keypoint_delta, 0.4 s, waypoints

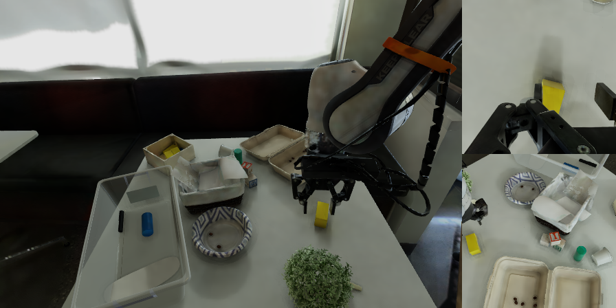R 184 479 423, 0 99 -17, -99 2 12, 57. Camera 544, -4 57 82, 100 7 0

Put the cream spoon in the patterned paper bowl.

R428509494529473456543471395
